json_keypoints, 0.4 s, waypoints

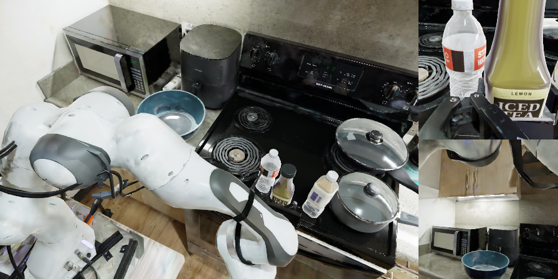R 363 -580 113, 97 -1 -22, 0 -100 4, 64. Camera -129 -550 853, 60 27 -75, 42 -91 1
{"arm": {"points": [246.1, -578.4, 139.9, 363.2, -537.9, 111.3, 362.9, -621.9, 115.0]}}

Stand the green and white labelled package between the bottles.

{"arm": {"points": [289.4, -599.9, 122.4, 406.6, -579.6, 95.3, 405.8, -624.0, 95.0]}}
